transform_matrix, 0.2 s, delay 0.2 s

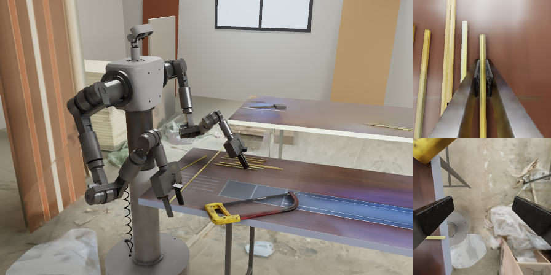R 400 -438 59, 27 -1 -96, -1 -100 1, 94. L 545 156 17, 50 1 -87, 1 -100 0, 9. Camera 984 -1680 867, -32 88 -34, 94 34 0
right matrix: 0.962 -0.014 0.273 0.400 -0.011 -1.000 -0.015 -0.438 0.274 0.011 -0.962 0.059; gripper: 0.094
left matrix: 0.866 0.009 0.500 0.545 0.006 -1.000 0.007 0.156 0.500 -0.003 -0.866 0.017; gripper: 0.009

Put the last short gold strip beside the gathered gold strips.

right matrix: 0.962 -0.015 0.274 0.400 -0.011 -1.000 -0.015 -0.438 0.274 0.011 -0.962 0.059; gripper: 0.093
left matrix: 0.877 -0.120 0.465 0.523 -0.107 -0.993 -0.055 0.151 0.469 -0.002 -0.883 0.050; gripper: 0.024
